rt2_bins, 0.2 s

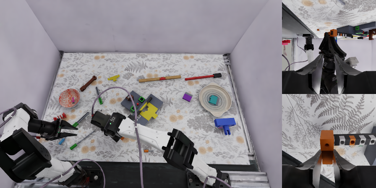R 195 129 61, 18 17 -97, 79 -62 4, 20. L 187 332 131, 1 -64 -77, 100 2 0, 23. Camera -5 10 909, 46 2 -89, 2 -100 0

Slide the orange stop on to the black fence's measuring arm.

0 132 125 128 127 128 129 255 128 128 128 128 128 128 193
